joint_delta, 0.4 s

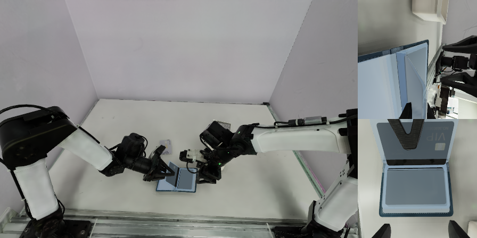R joints 57 97 62 -31 -12 -23, 184 -59 89, 5 45 -89, 99 -14 -1, 60. L joints -44 103 33 37 43 -63, 190 49 70, -6 -91 -41, -8 -41 91, 13. Camera -183 19 664, 76 0 -65, 2 -100 2

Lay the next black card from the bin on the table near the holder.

R422535624409547424489 L493496503433485510527
